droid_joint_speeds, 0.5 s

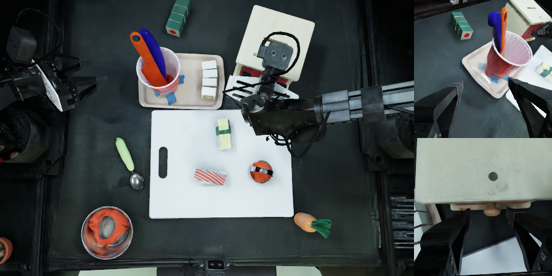R joints 0 18 19 -40 71 129, 125 -116 69, 61 -18 -77, -31 -95 -3, 47. L joints 32 -54 81 -29 -1 6, 131 259 135, 47 -76 -44, -69 -63 35, 60. Camera -99 17 713, 14 0 -99, -1 -100 0

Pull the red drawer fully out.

[0.00, 0.00, 0.00, 0.01, 0.00, -0.01, 0.91, 0.00, 0.00, 0.00, 0.00, 0.00, 0.00, 0.00]
